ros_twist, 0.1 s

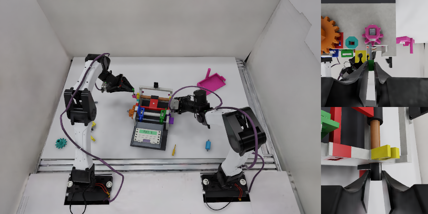R 401 -99 84, 51 77 -39, 71 -11 70, 18. L 439 134 135, -9 -60 -80, 99 -15 0, 11. Camera -170 -14 946, 53 -1 -85, -1 -100 0

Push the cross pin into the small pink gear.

right_twist: {linear: {x: 0.000, y: 0.000, z: 0.000}, angular: {x: 0.00, y: 0.00, z: 0.00}}
right_gripper: {position: 0.000}
left_twist: {linear: {x: 0.000, y: 0.000, z: 0.000}, angular: {x: 0.00, y: 0.00, z: 0.00}}
left_gripper: {position: 0.000}
